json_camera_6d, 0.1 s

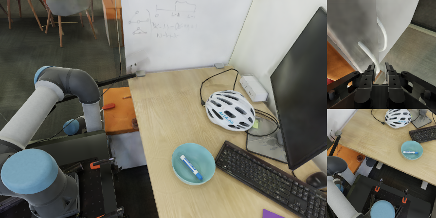R -445 49 1297, 17 -18 97, -85 48 24, 19. Camera 740, 8 -68 -73
{"arm": {"position": [-0.445, 0.049, 1.297], "rotation": [0.502, 0.862, 0.066, -0.847, 0.475, 0.239], "gripper": 0.019}}

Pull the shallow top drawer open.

{"arm": {"position": [-0.462, 0.050, 1.293], "rotation": [0.446, 0.893, 0.059, -0.887, 0.432, 0.160], "gripper": 0.019}}
